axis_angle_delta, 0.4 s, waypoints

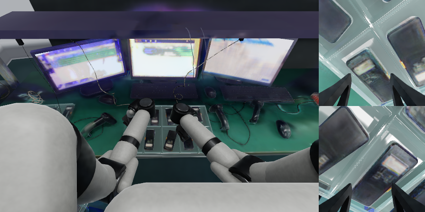R 490 -74 42, 0 1 -100, 63 -78 -1, 52. L 520 171 51, 2 0 -100, -59 -81 -1, 51. Base. Camera 63 61 695, 70 0 -72, 0 -100 0

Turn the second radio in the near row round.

right position: 0.3 -0.8 0.0; rotation: 0.00 -0.01 1.00 43.6; gripper: 5.2
left position: -1.5 -0.3 -1.4; rotation: -0.01 0.04 -1.00 43.0; gripper: 5.2
base: 0.0 0.0 0.0
